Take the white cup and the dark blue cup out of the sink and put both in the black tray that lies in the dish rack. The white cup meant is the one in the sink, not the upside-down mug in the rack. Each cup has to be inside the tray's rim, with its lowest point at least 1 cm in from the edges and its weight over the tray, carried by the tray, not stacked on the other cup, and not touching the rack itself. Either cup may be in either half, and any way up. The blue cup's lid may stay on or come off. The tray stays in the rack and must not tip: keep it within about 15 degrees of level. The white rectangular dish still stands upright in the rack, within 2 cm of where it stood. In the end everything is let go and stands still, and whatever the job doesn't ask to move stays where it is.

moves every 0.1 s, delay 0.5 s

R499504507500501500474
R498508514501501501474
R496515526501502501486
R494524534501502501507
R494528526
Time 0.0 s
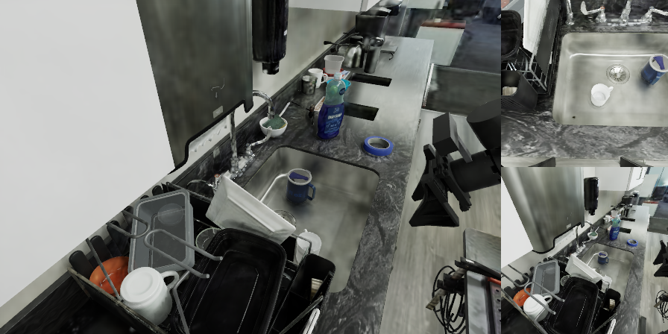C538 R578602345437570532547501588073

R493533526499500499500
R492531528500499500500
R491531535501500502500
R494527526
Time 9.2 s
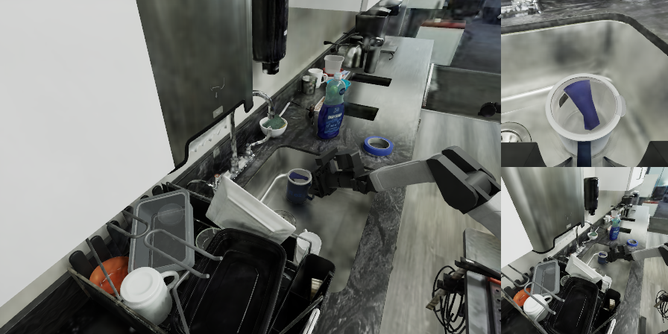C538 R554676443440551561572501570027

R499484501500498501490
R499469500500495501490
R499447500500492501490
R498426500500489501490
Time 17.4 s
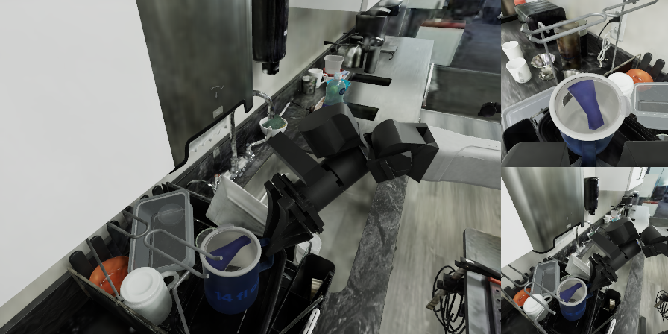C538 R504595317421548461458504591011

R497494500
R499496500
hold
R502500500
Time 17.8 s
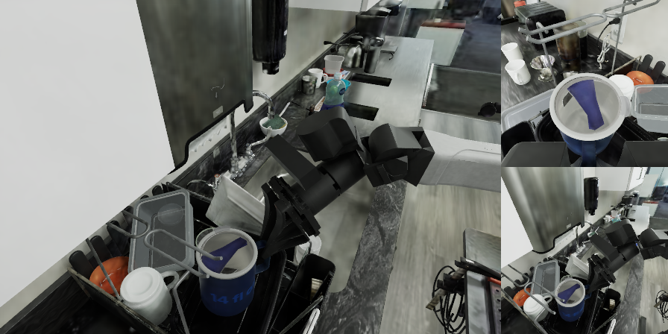C538 R502596316420546461458504591011

R502500500
R502499500
R502499500
R502499500
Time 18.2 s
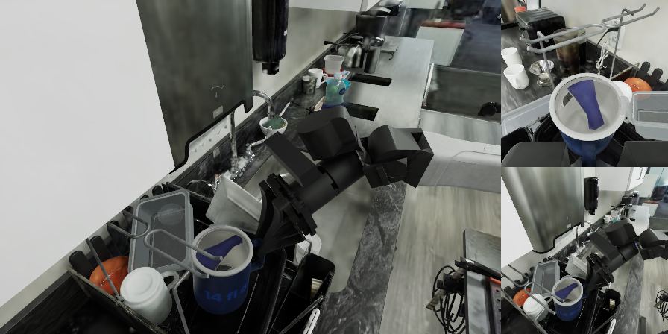C538 R501594316419543461458502591011

R502499500
R502499500
R502499500
R502499500
R501503495501499499490
R500507490503498499490
R499515486505496499490
R499521484507495499490
R498519488507496500490
R497513496507498502490
R495505502507499505490
R494500506506500506490
R494497506506500506490
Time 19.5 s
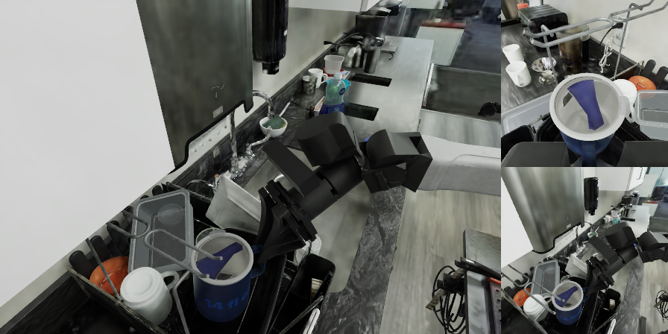C538 R501598313421546460455502590011

R495494505505500506490
R496495504504500505490
R497498504503501505490
R499500503503501503490
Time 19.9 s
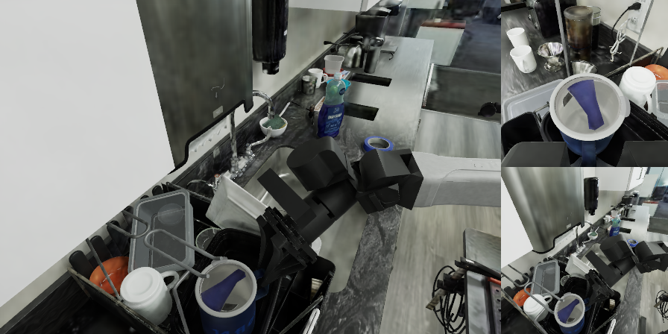C538 R502606310425551458452501588011

R500500503503501502490
R501500503
R501500503
R501500503
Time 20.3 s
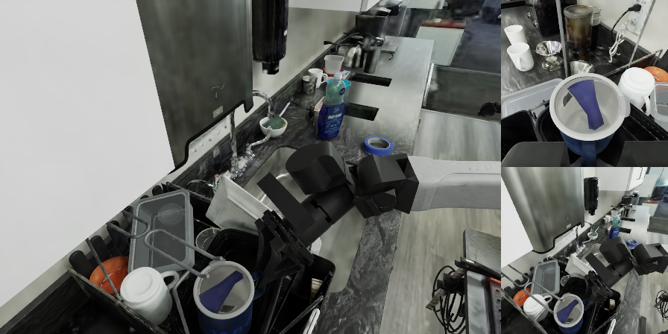C538 R501608310424549458451498587011

R501500503
R502499503
R502499502
R502499502
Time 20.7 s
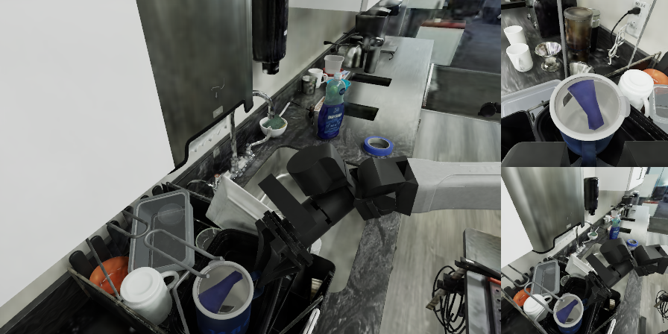C538 R500608310423548458451496587011

R501499502
R501499502
R501499502
hold
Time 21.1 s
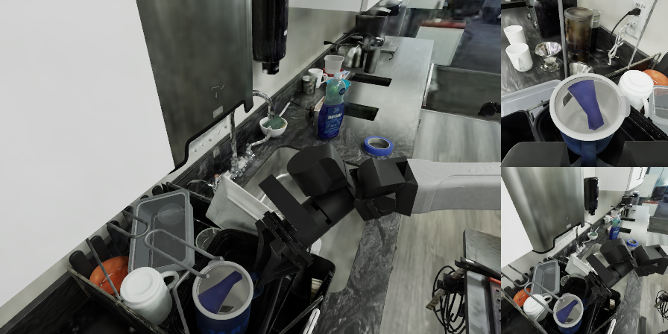C538 R500608311423548459451495587011

hold
hold
hold
R501499500499500500522
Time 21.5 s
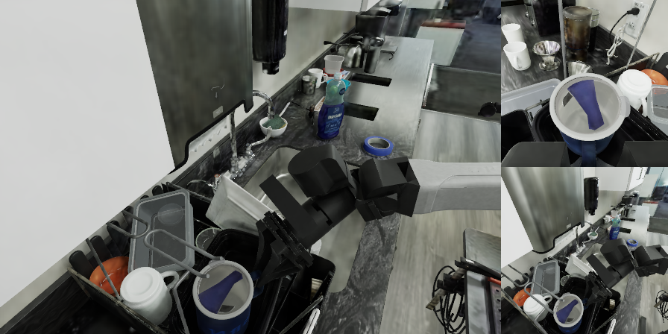C538 R500608311422548460451494587011

R501499500499500500522
R501499500499500500521
R501504499
R500512499499499497500
R500517499499499496500
R501517499499499496500
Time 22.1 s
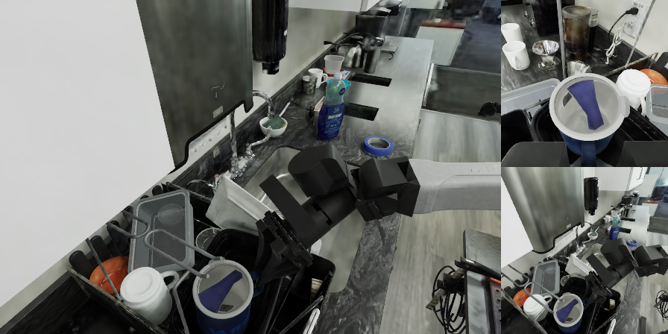C538 R500607311422548460452493587022

R506510501498502496500
R511504504498505496500
R521490511498510496500
R528468517499515498500
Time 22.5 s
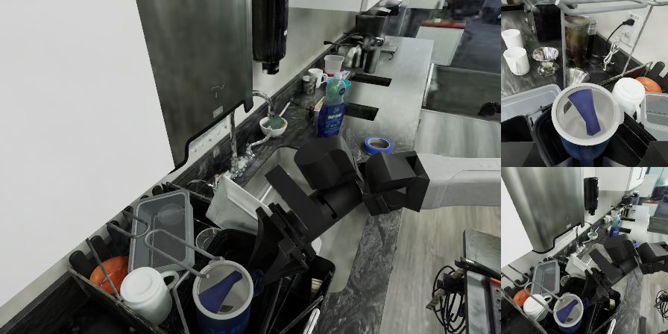C538 R500603311420546461452491587034

R533454526500518501500
R534452533500520502500
R535464537500520500500
R525484530499516498500
R526497529499516495500
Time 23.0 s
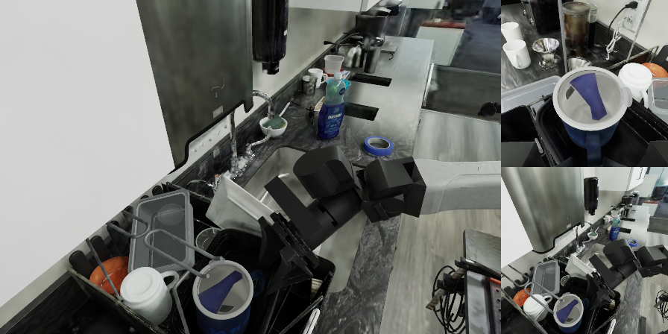C538 R504608311422550462455497589034

R529502530498516494500
R534498535498518494500
R527493529499515497500
R527491531500515498506
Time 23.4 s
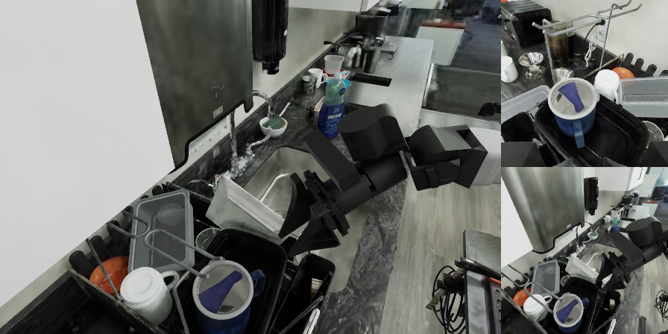C538 R513592319415546476470495595034

R528496531499516498506
R532502536499517497505
R526502530499515497500
R524503532500515498500
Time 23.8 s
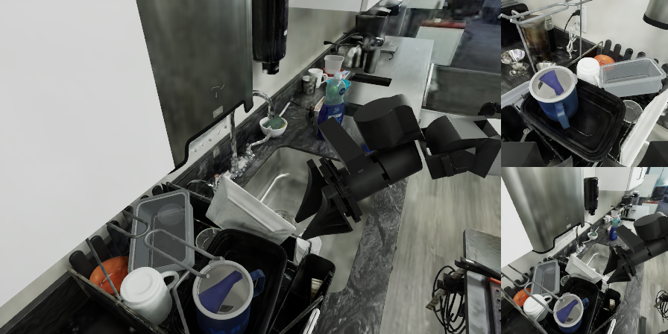C538 R520592328414549487484498599034

R525505532500515499500
R529509536499516499500
R522504531500514500500
R519505533501515501500
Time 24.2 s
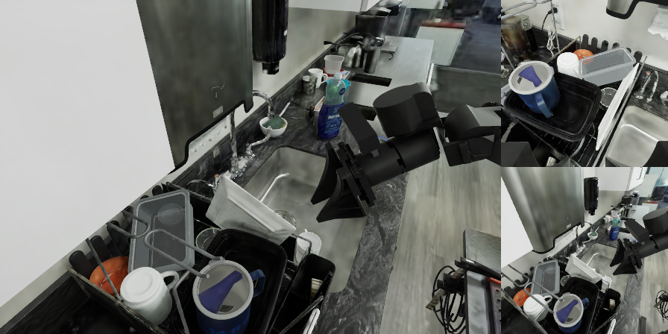C538 R528592337414551498497499600040

R518508531502516502500
R521513532501518501500
R520519532501519501500
R518521534501520501500
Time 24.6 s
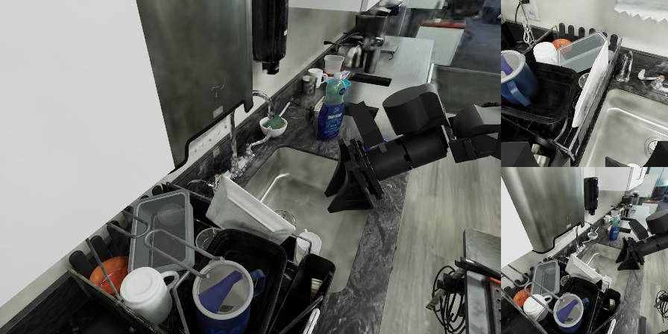C538 R536596346417554509511501599040

R516522531502520502500
R512525526502520502500
R509526523503520503500
R508528522503520503500
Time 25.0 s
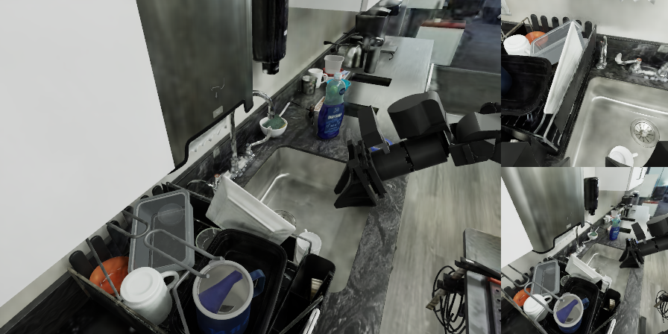C538 R543602354420556519525502597040

R504518519503516504500
R502521518503515503500
R500527517502516503500
R502539517501517501500
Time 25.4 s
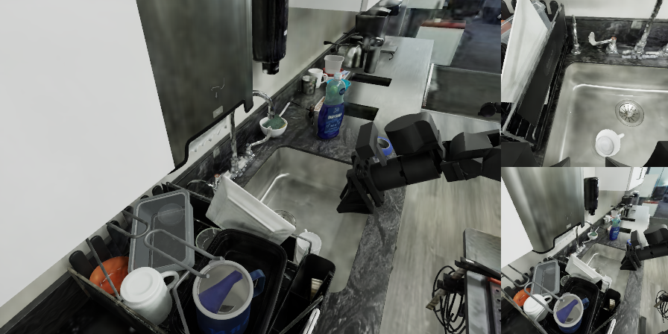C538 R549614361426560532541502591040

R504538514500515499500
R504540512500515499500
R501537512501516500500
R499539512502517501500
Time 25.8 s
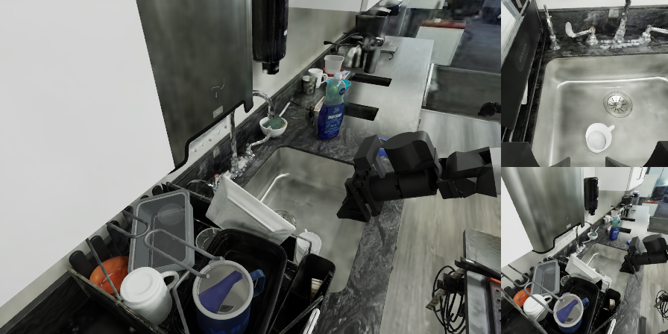C538 R551622365431558544554501584040

R500534509501514500500
R501531508501513500500
R499524508502512501500
R498522508502511501500
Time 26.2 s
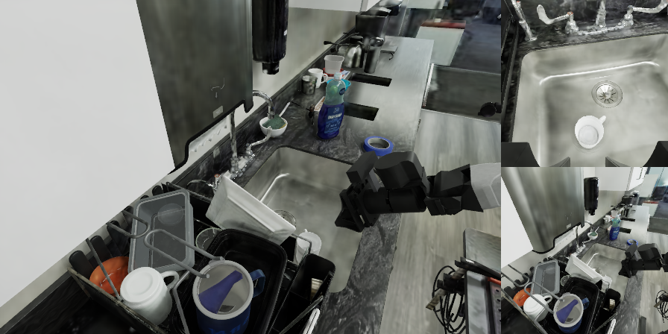C538 R554634368439560552566501576040

R499522505501510500500
R501520504501509499500
R501515503501507500500
R500513503501505500500
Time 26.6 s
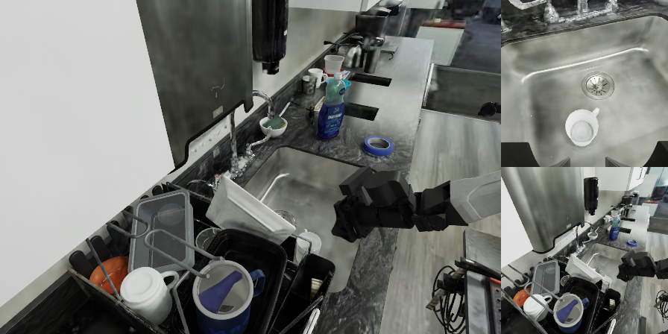C538 R554644370447561559574500567040

R500513502501505499500
R500516502501505499500
R501517501501505498500
R500516501501505499500
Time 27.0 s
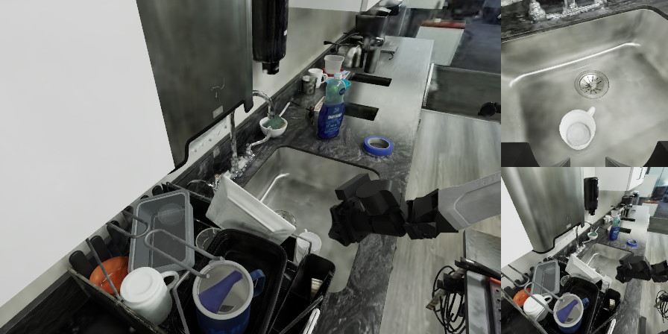C538 R554650371451560563579501561040

R500512501501504499500
R500509501501503499500
R500507501
R500506501
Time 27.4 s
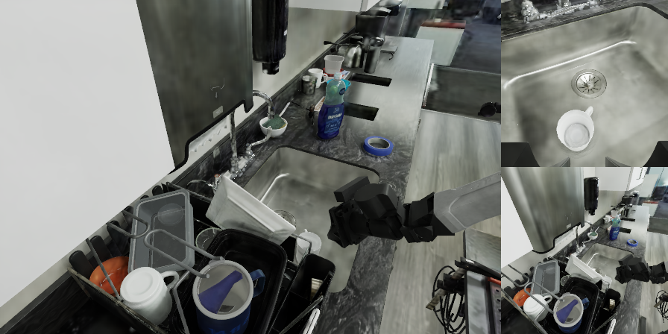C538 R554652372453560565582501558040

R500506500
R500506500
R500506500
R500503500
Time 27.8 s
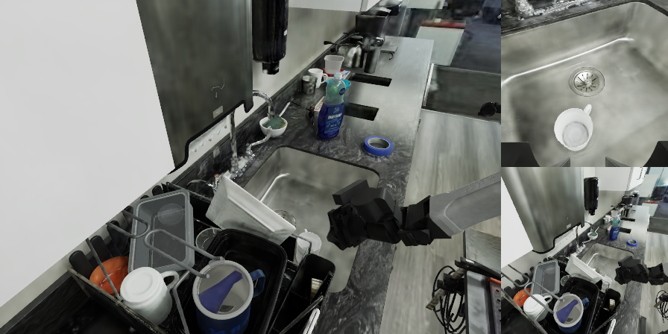C538 R554654372455560566583501556040

hold
R499498501
R499498500
R499499500
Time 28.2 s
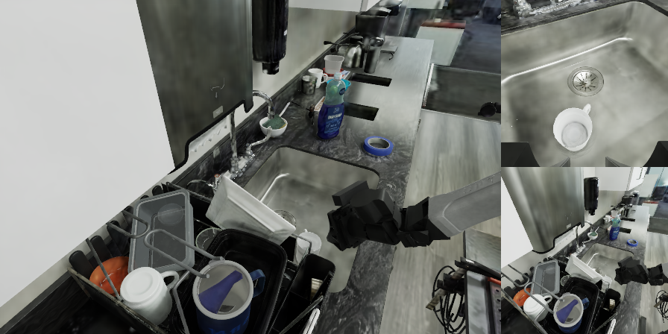C538 R554655372456560567584500555040

hold
R497503505
R494507511
R490514521
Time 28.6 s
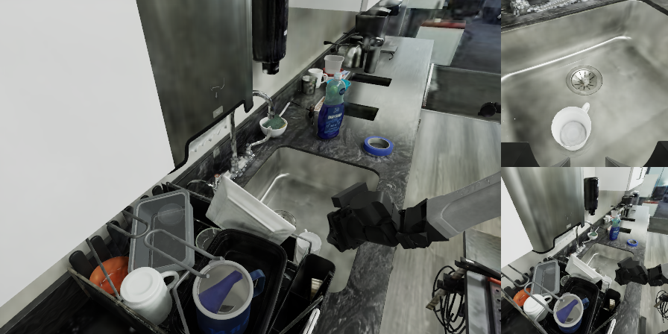C538 R554656372457560567584499554040

R486517529
R485519534
R485518535
R488511524
R489512517500497501489
R491512513500497501489
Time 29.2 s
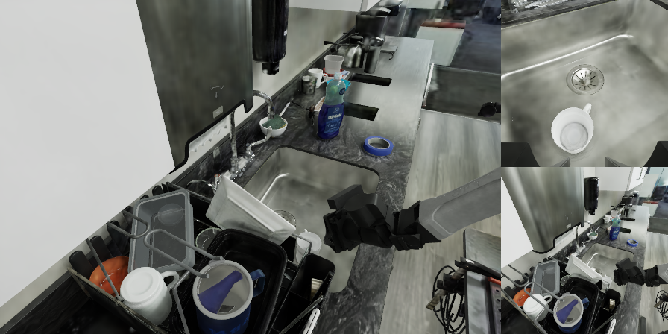C538 R552659374458561567584499554040

R491510511500497501495
R496512510500498501506
R497511509
R496510509
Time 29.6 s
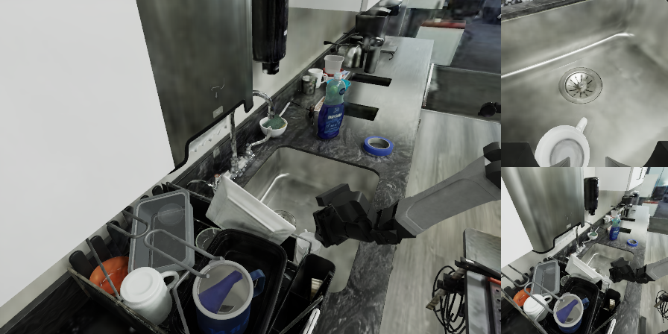C538 R549666383459561568585498553037

R496509508
R496504507
R496503508
R496504508
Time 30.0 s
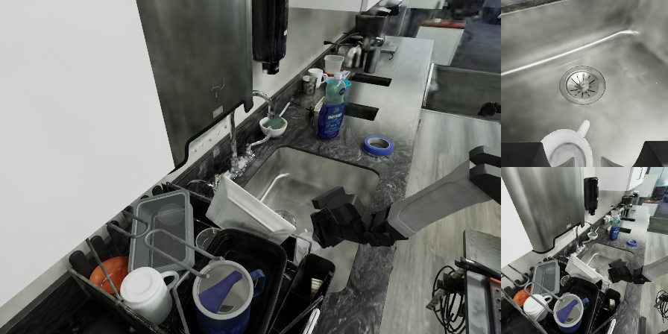C538 R547670385458561567584499554030

R497506508
R498508507
R499506506
R499502506
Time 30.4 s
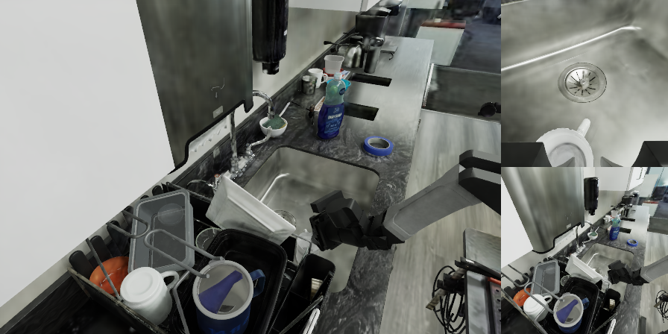C538 R547674385458561567584499554029

R499499506
R499500505
R499500505
R499500505
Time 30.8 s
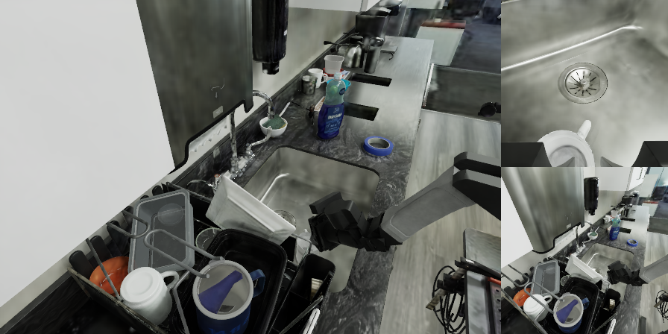C538 R546676386458560568584499553029

R499500505
R500500503
hold
hold
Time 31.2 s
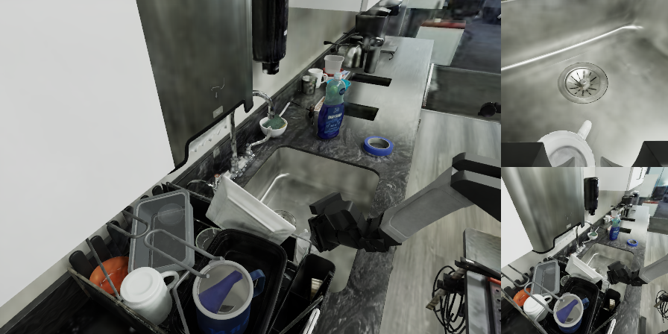C538 R546676386457560568584499554029

hold
hold
hold
R500501499500500500495
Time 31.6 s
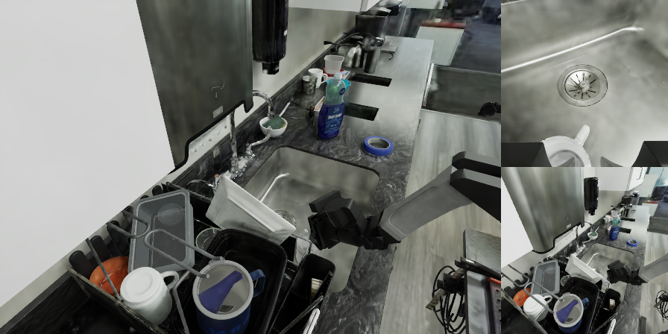C538 R546676388457560567584500554029

R500501499500500500495
R500501499500500500490
R500500499500500500490
R500500499500500500490
R500500500500500500495
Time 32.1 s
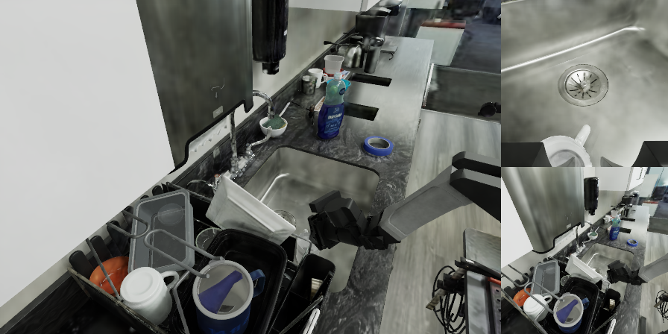C538 R546676388456560567584500555028

R501500500500500499495
R501500500500500499495
R501501500500500499495
R501501500500500499495
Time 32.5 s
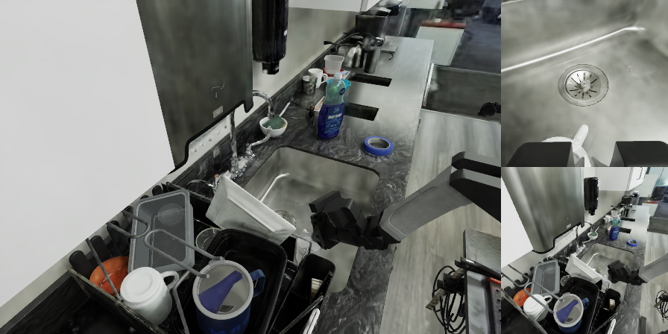C538 R546676388456560567584500555009

R501491500500499500505
R501482500
R501465499500497500500
R501448499501495500500
R500428499502494502500
R498416499502494504500
R499413495502493503500
R500417491501493502500
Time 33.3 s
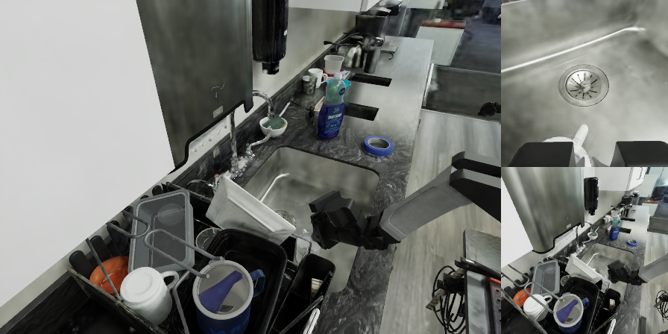C538 R546676388456560567583500555006

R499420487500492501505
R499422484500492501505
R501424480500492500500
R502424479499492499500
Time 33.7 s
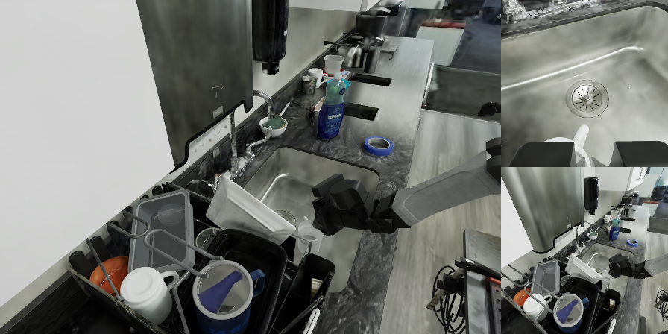C538 R545658388452558566581500559004

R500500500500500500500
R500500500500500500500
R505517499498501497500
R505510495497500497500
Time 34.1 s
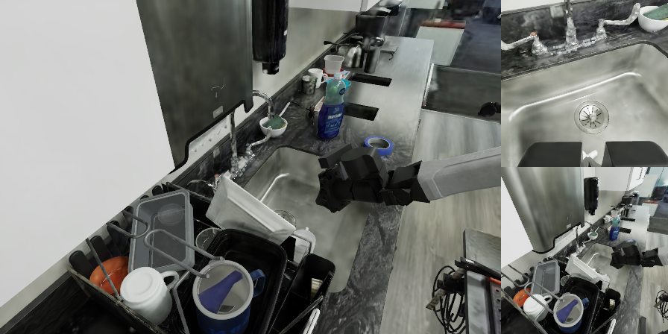C538 R543634387446554564577501564000

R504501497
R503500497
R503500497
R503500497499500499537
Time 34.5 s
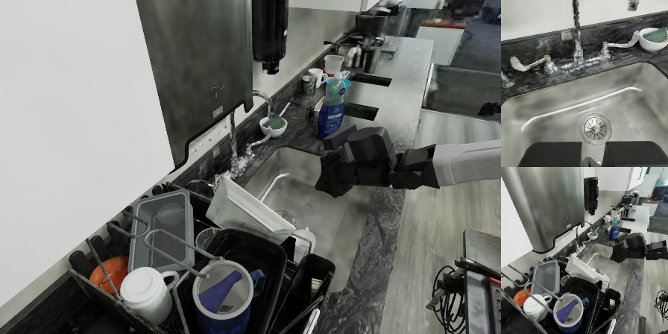C538 R541624386443551564575502566000

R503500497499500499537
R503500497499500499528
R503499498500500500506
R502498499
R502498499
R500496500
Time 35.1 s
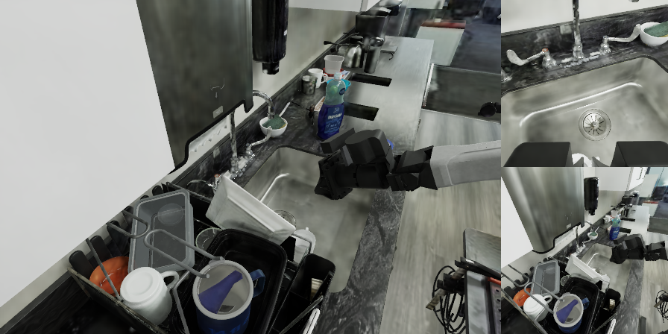C538 R542626386444553564575501566019

R500494500
R499493500
R499494500
R499496501
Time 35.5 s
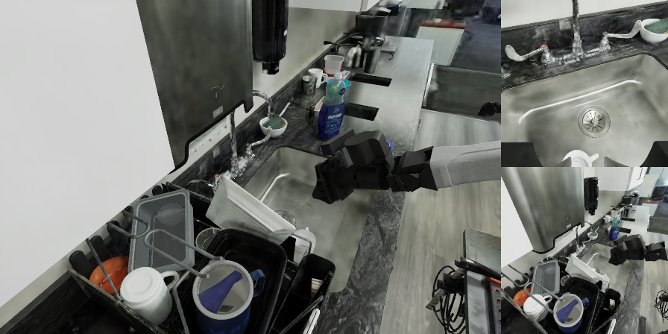C538 R543627386445554563575501566037

R499498501
hold
hold
R499506498500502500500
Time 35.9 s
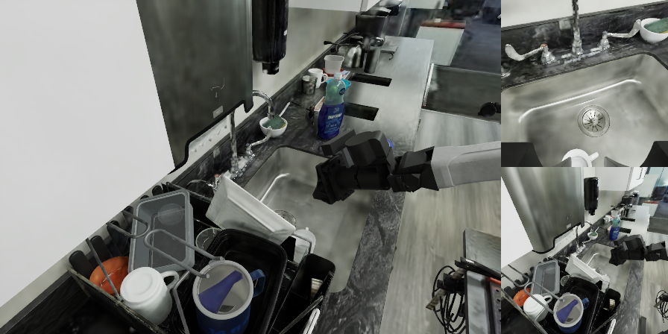C538 R543626385445554563575501566037

R500512496499505500500
R502523492499510499500
R502533488498514499500
R502542485498518498500
R503549485497520498500
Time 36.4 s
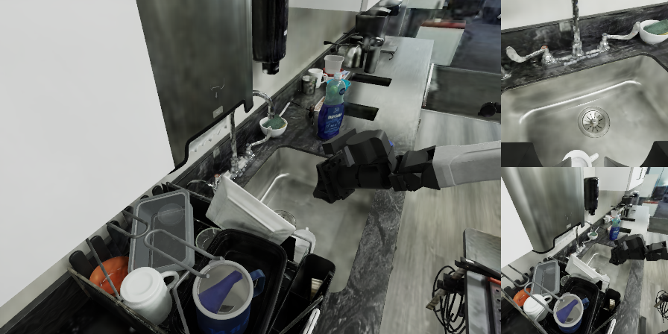C538 R543626385444554563575501566037

R504546491498518497500
R507549491498519496500
R508545493498519497500
R507543492498518497500
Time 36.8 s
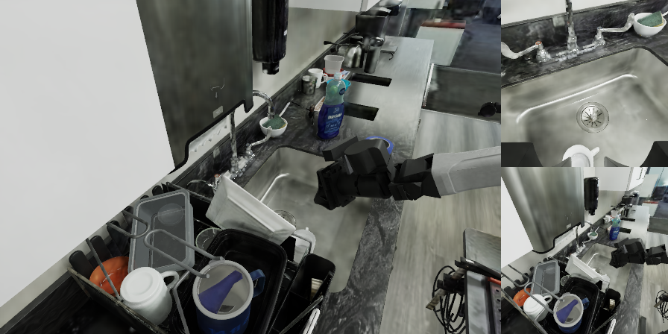C538 R544630382449554567580502560037

R507541491498516497500
R508537492499514496500
R508533493499512495500
R508529494499510495500
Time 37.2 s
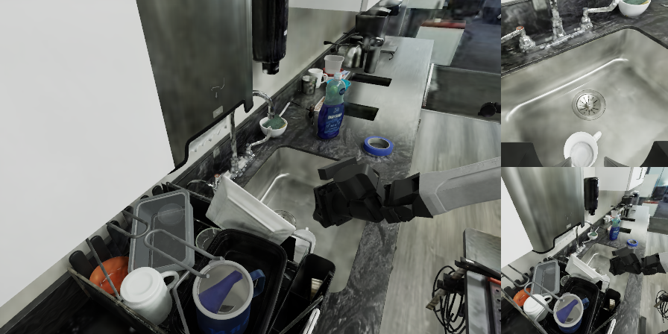C538 R544640378461556573588502547037

R507526495499508495500
R505521497499506495500
R504520497499505495500
R503520497499505495500
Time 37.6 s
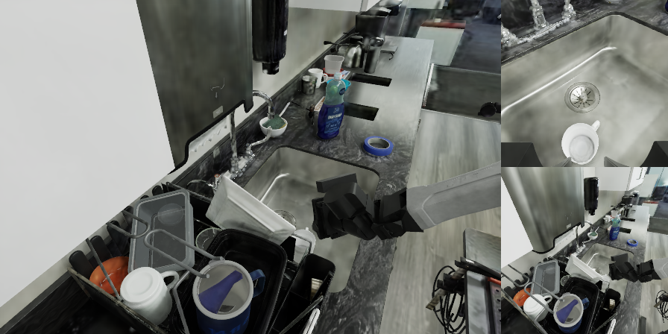C538 R544648375470557577594503534037

R502521496499505496500
R502520495499505496500
R502517496499504496500
R501515498500503495500
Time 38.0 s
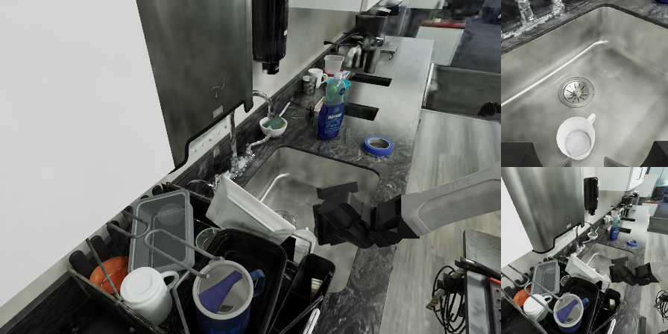C538 R546652374476558578596503528037

R501512499500502496500
R500512499500501496500
R501512499500501496500
R501512499500501495500
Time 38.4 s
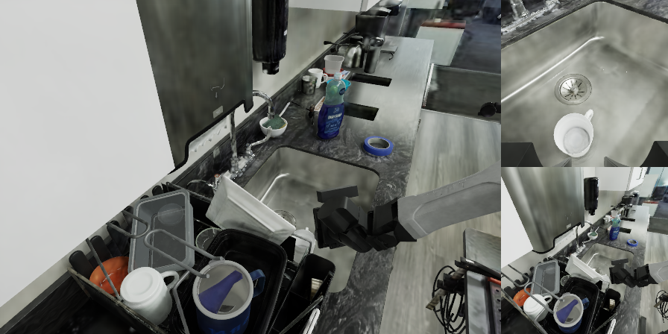C538 R546655373478558578597503525037

R501511499500501496500
R501507498500500497500
R501502499
hold
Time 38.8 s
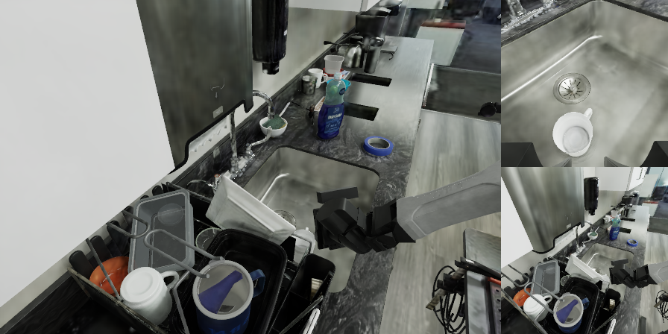C538 R547655373480558579597503523037

hold
hold
R499503508
R498507516
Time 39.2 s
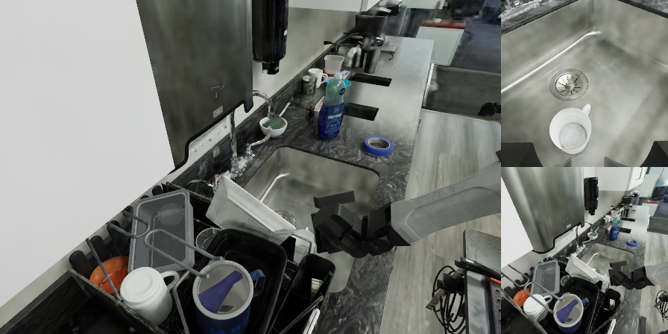C538 R547658372482559578597499523037

R497514528
R496519537
R496515534
R494516529499498503495
R491515522500497503495
R488512516500497504495
